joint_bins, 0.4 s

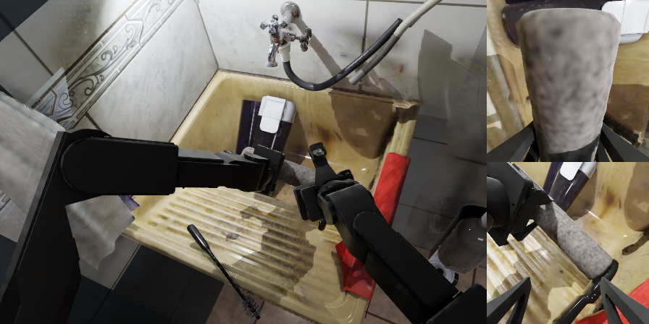R joints -88 36 89 -94 -92 -14 46, 549 -69 335, 45 50 -74, 69 -72 -7, 72. L joints -67 -178 30 76 -104 4 30, 614 69 265, 61 3 -79, 79 -8 61, 47. Camera 211 -217 986, 44 41 -80, 43 -88 -21

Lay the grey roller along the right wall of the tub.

128 117 130 184 133 224 131 190 128 128 128 128 128 128 128 4
